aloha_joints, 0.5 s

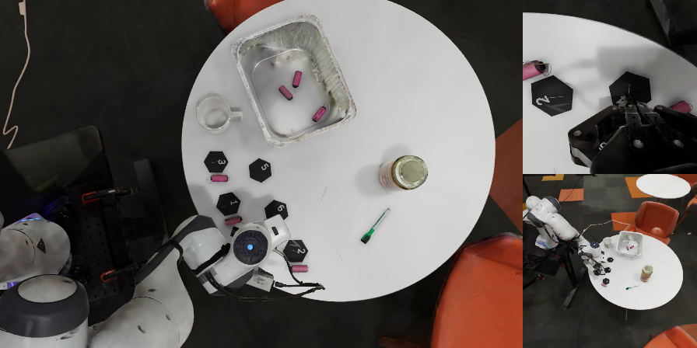R joints -45 46 25 -120 -50 156 -35, 525 -130 21, 1 -1 -100, -82 58 -1, 1. Camera 564 -71 1207, 2 9 -100, 96 -28 0
[-0.777, 0.811, 0.441, -2.091, -0.868, 2.721, -0.607, 0.01]

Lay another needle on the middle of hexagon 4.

[-0.777, 0.806, 0.440, -2.099, -0.868, 2.721, -0.607, 0.00]
